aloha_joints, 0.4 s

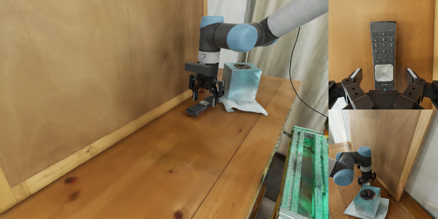R joints -205 -81 114 -123 -90 -106, 507 -88 35, 0 0 -100, 99 -15 0, 78. Camera 232 609 360, 50 -75 -44, -83 -55 0
[-3.577, -1.406, 1.991, -2.155, -1.569, -1.852, 0.92]

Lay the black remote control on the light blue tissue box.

[-3.578, -1.392, 2.011, -2.188, -1.569, -1.853, 0.45]
